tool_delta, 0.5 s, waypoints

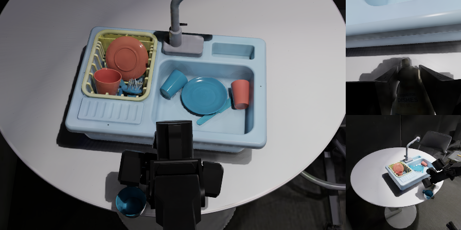R -20 763 322, -10 84 54, 98 18 -9, 35. Camera 799, -1 86 50, 100 1 0

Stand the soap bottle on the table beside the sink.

R495500513497509509495
